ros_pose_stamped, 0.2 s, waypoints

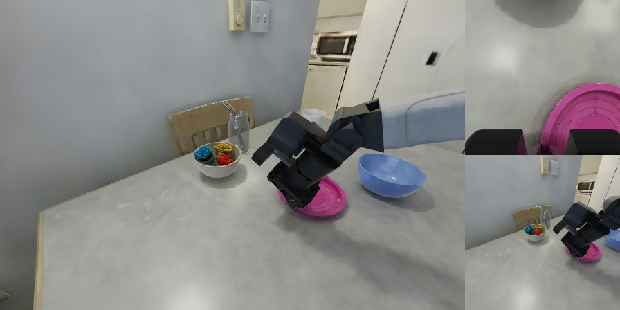R 539 137 27, 48 -15 -87, 10 -97 22, 9. Camera 384 461 374, 66 -54 -52, -65 -76 -2
pose: {position: {x: 0.5392, y: 0.1368, z: 0.0266}, orientation: {x: 0.963, y: 0.076, z: 0.239, w: 0.095}}
gripper: {position: 0.0094}

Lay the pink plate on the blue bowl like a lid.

pose: {position: {x: 0.5284, y: 0.1246, z: 0.0728}, orientation: {x: 0.964, y: 0.064, z: 0.236, w: 0.099}}
gripper: {position: 0.0000}
